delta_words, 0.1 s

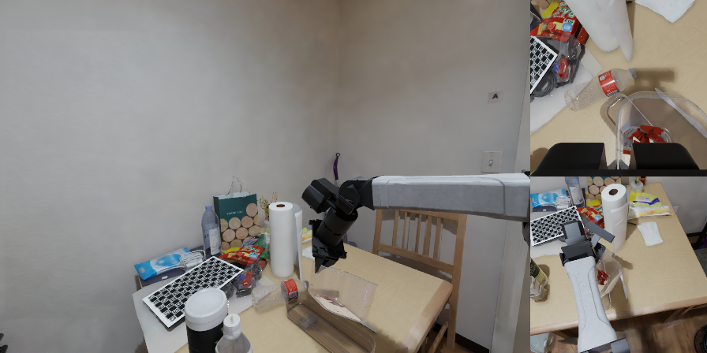R 122 323 505, -18 81 56, 97 24 -3, 1. Camera 525, -1 14 99, 100 4 0

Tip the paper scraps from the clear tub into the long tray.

R left 28 up 14 near 15 tipnear 3 cw 10 tipleft 4 close 1
